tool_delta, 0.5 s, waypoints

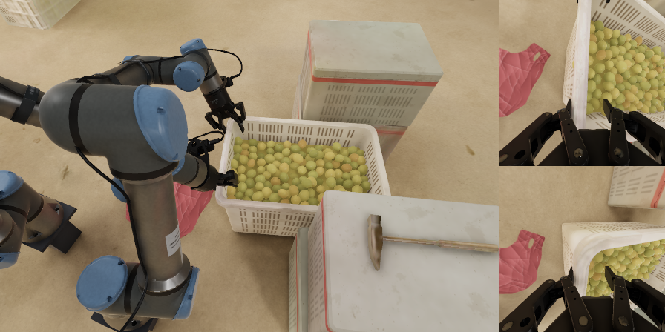R -50 789 701, 38 87 -30, 92 -40 0, 56. L -70 787 477, 39 87 31, 91 -41 0, 56. Camera 1073, 0 82 57, 100 0 0

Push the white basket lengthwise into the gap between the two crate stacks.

R500503505500500500501 L499500503500500500501
